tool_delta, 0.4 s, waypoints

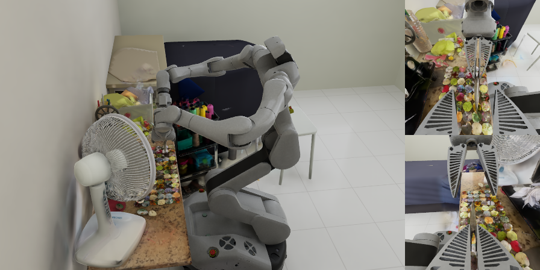R -191 1105 1585, 6 61 -79, -100 2 -6, 10. L -189 1061 1505, -9 76 64, 99 1 13, 85. Base. Camera 1238, 0 56 83, 100 0 0

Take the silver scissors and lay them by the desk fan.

R511503503504500495494 L501501504499500500480 B500500500
